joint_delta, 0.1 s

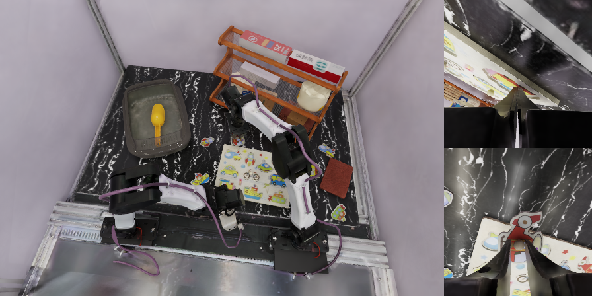R joints 32 127 106 -54 5 16, 393 -66 70, 28 6 -96, 27 -96 2, 12. L joints -77 107 53 -14 -20 80, 174 -28 15, 43 -26 -87, -36 83 -42, 0. Camera -165 -34 975, 48 3 -88, 6 -100 1

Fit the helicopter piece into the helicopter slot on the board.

R416364306552375141488 L501509479490535488500
